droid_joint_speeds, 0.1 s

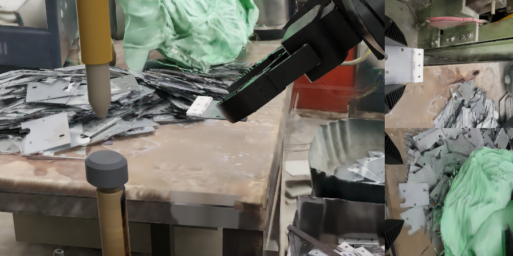R joints -38 -56 43 -118 -109 39 -65, 504 -215 109, 65 2 -76, 3 -100 0, 76. L joints -15 44 -23 -131 92 42 77, 475 206 125, 77 9 -64, 11 -99 0, 57. Camera 254 887 387, 34 -86 -38, -93 -36 -2

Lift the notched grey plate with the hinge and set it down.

[0.00, 0.00, 0.00, 0.00, 0.00, 0.00, 0.00, 0.20, 0.28, 0.27, 0.41, -0.19, 0.28, 0.03, -0.11, 0.55]
